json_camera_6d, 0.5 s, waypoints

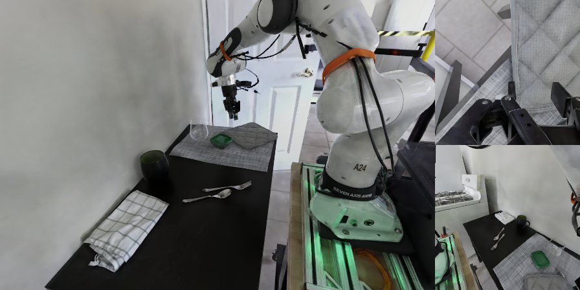R 85 -145 1123, 17 92 35, 43 25 -87, 42. Camera 556, -4 -84 -54
{"arm": {"position": [0.085, -0.145, 1.123], "rotation": [0.888, -0.299, 0.350, 0.427, 0.250, -0.869], "gripper": 0.042}}

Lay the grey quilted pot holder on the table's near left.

{"arm": {"position": [0.081, -0.137, 1.137], "rotation": [0.868, -0.296, 0.399, 0.474, 0.255, -0.843], "gripper": 0.042}}
